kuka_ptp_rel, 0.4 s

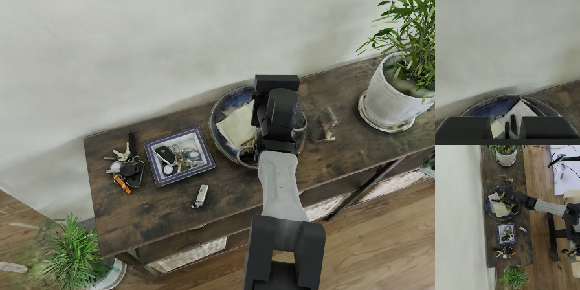R joints -27 128 96 12 -11 0, 579 -261 113, 91 -25 -33, -29 -96 -6, 5. Camera 152 3 757, 47 -16 -87, -32 -95 0

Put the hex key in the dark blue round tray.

PTP_REL {A1 4.24, A2 2.85, A3 3.32, A4 -1.59, A5 2.72, A6 1.45}
GRIP(0.0)
